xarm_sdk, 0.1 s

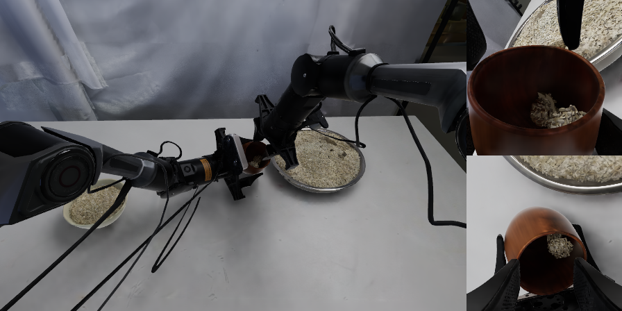R 466 -70 114, 33 29 -90, -85 -32 -42, 39. L 492 -49 57, 55 -78 -30, -73 -27 -63, 75. Camera 17 -12 495, 74 1 -67, 0 -100 -2
right.set_servo_cartesian([465.7, -69.8, 113.9, -155.0, 8.0, -65.5])
right.set_gripper_position(332)
left.set_servo_cartesian([491.9, -49.3, 56.6, -115.6, -45.4, -125.7])
left.set_gripper_position(638)

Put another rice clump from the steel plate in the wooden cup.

right.set_servo_cartesian([498.6, -132.3, 93.4, -166.5, 2.3, -73.4])
right.set_gripper_position(345)
left.set_servo_cartesian([491.8, -49.4, 56.5, -115.5, -45.4, -125.9])
left.set_gripper_position(509)
